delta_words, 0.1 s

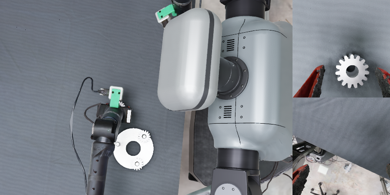R 132 1185 465, 11 98 -19, -29 21 94, 92. L -96 1222 173, 6 91 41, 99 0 -14, 64. Camera 1257, 0 99 17, 100 0 0

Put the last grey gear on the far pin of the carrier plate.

R close 1 L down 8 away 1 tipaway 0 open 1
